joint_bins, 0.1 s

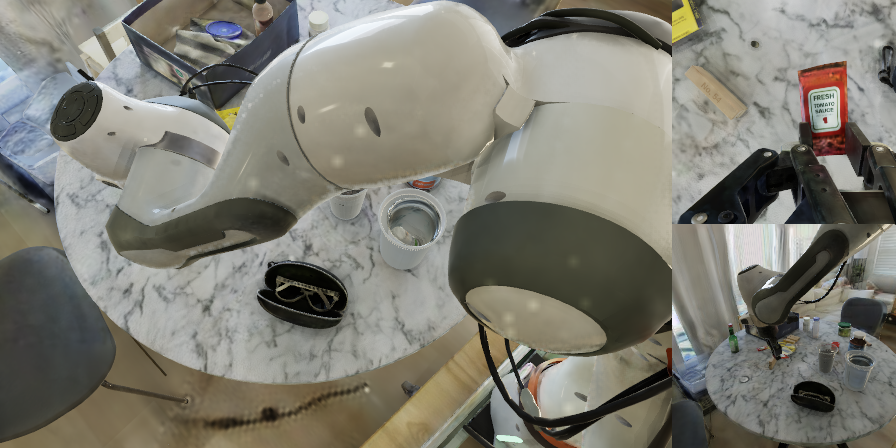R joints 23 23 1 -108 -17 125 -44, 578 198 148, 2 -25 -97, -97 21 -8, 30. Camera 163 288 844, 34 -29 -89, -65 -76 0

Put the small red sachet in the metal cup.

125 119 128 117 132 135 125 0
